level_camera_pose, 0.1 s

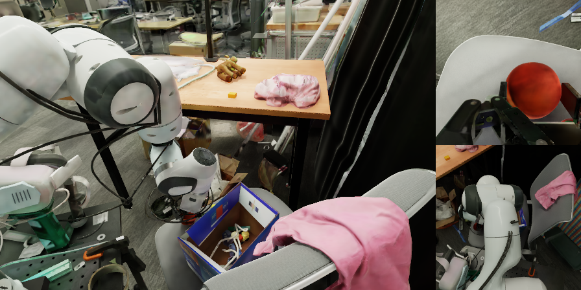R -164 756 637, -28 94 18, 79 13 59, 62. Camera 424, -4 57 82, 100 7 0
R459689409472594518579513559062

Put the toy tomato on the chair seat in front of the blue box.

R459689410472594518578512561023
